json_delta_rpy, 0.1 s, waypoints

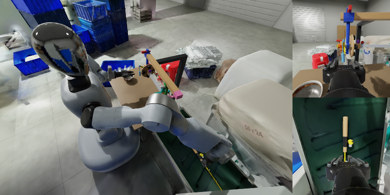R 468 -639 481, 8 -16 -98, 99 -9 9, 21. L 419 292 588, 98 -14 -17, -14 -99 1, 33. Camera 75 -585 1304, 32 57 -76, 87 -49 0

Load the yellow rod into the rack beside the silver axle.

{"right": {"position": {"x": 0.4, "y": -2.2, "z": -3.2}, "rotation": {"roll": -0.2, "pitch": -0.2, "yaw": 0.0}, "grip": 0.21}, "left": {"rotation": {"roll": 0.0, "pitch": 0.1, "yaw": 0.0}, "grip": 0.33}}
